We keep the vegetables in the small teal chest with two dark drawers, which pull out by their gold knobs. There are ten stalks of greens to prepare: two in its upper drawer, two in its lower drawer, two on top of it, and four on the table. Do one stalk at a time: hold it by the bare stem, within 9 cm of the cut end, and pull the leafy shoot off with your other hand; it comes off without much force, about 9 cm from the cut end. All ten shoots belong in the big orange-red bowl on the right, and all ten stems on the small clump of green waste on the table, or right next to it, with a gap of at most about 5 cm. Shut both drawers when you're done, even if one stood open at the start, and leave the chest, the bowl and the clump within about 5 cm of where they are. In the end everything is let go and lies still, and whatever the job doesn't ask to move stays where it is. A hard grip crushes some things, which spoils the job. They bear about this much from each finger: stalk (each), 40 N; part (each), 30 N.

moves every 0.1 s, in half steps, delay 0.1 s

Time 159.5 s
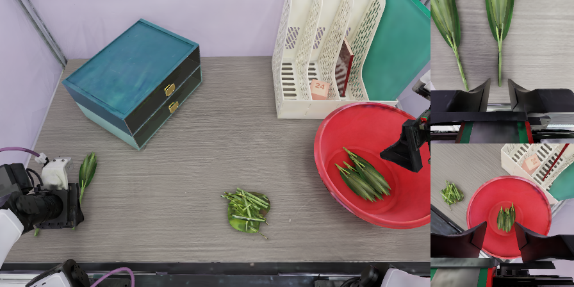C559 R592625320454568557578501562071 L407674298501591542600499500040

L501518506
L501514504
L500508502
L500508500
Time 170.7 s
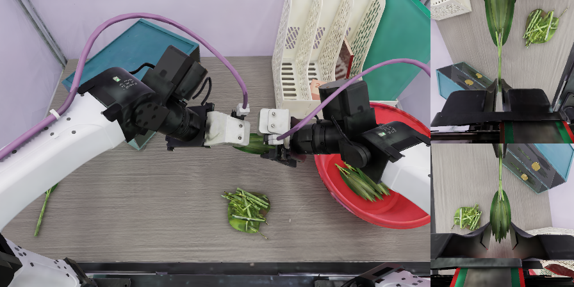C559 R524631323422555529511467594044 L490626325544586525489533406006

R502502500498500500488
R502502500498500500494
R500502498498500500494
R507500496500500500494
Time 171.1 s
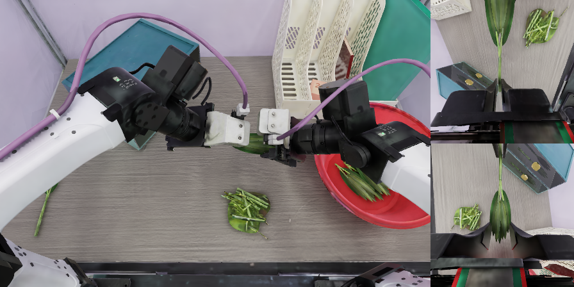C559 R524631323422555529511467594043 L490626325544586525489533406006

R516500496500500500504
R523500494
R527500493
R531500492
R529500493
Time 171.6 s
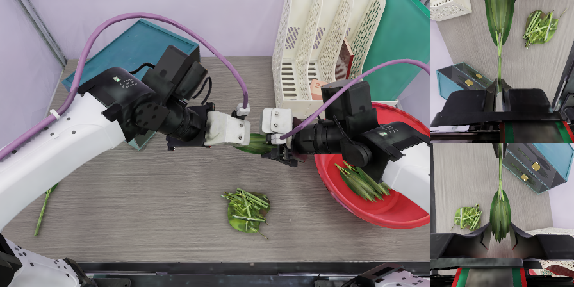C559 R525631323420554528511468594043 L491626325545586525489533406006

R531500492 L496502499
R533500492 L496504499
R528496489 L498502499
R520492489
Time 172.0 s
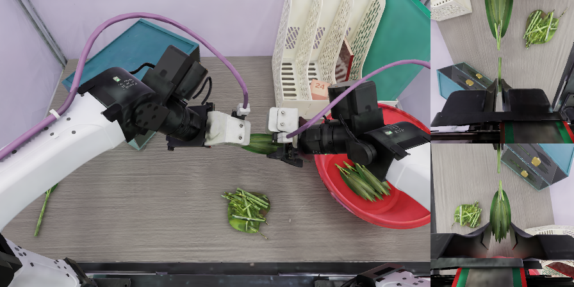C559 R528632323422555529513469594043 L491626325544586525489533406006

R513490486
R507488488504494499500
R505488488504494501500
R506488490504496501500
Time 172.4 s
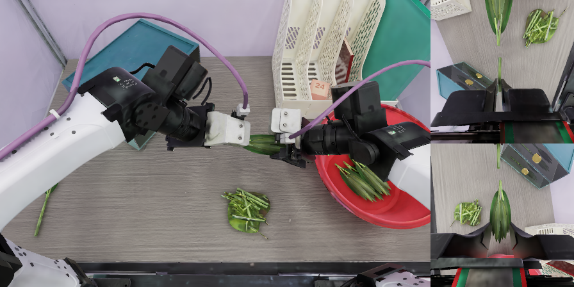C559 R530633323422556529513469594043 L491626325544586525489533406006

R506486490504496501500
R504488491
R500492492
R499496496
